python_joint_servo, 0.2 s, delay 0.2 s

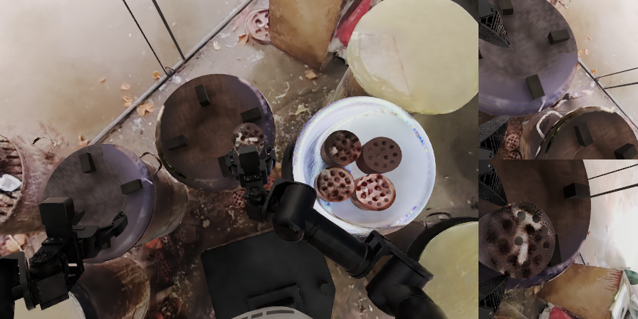R joints -7 -18 36 -109 -50 34 -60, 486 -100 41, 76 -11 -64, -14 -99 0, 92. L joints 0 70 2 -129 110 66 55, 400 329 176, 53 2 -85, -26 -95 -19, 92. Camera 275 -87 857, 21 4 -98, -28 -95 -10
right.servo_j([-0.130, -0.308, 0.626, -1.901, -0.875, 0.589, -1.042])
right.gripper.move(0.092)
left.servo_j([-0.008, 1.229, 0.032, -2.258, 1.918, 1.143, 0.960])
left.gripper.move(0.092)

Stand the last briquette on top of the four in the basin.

right.servo_j([-0.156, -0.335, 0.636, -1.949, -0.939, 0.607, -1.101])
right.gripper.move(0.051)
